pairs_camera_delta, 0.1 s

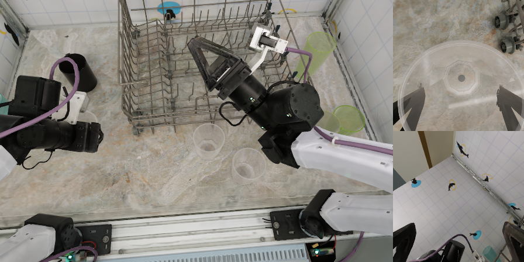R 2 -146 424, -73 -64 -23, 5 -38 92, 96. L -280 9 627, 5 3 100, 99 12 -6, 81. Camera 686, 0 -44 -90

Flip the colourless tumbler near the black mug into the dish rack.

R: position x=+4 y=-3 z=+0 rotation rx=-0.3 ry=-0.4 rz=-0.4 | L: position x=+20 y=-14 z=-44 rotation rx=-0.3 ry=+6.7 rz=-5.5 grip=-20
